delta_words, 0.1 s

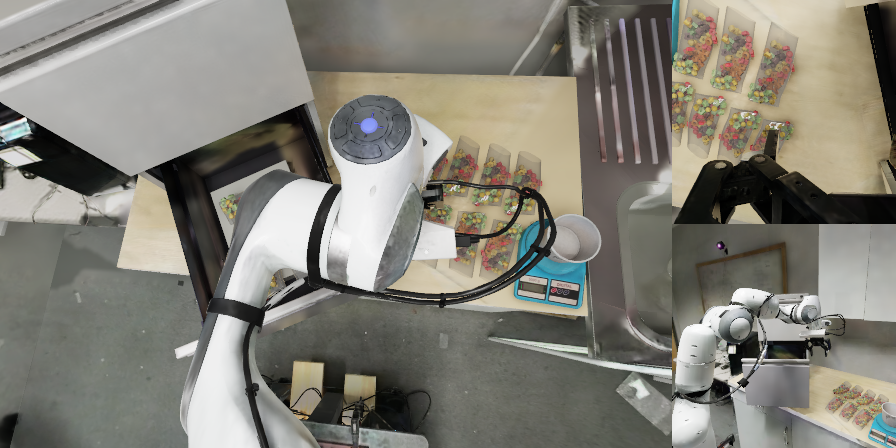R 37 621 182, 12 99 8, -99 12 -1, 82. Camera 952, -11 96 25, 99 11 0

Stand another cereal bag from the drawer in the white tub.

R left 42 up 8 near 17 tipnear 1 ccw 2 close 1
